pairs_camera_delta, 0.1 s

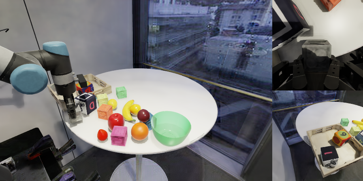R -289 98 641, -1 88 48, 48 43 -76, 45. Camera 452, 0 -88 -48

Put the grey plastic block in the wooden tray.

position x=+2 y=-15 z=-7 rotation rx=+0.1 ry=+0.1 rz=-0.1 grip=-40
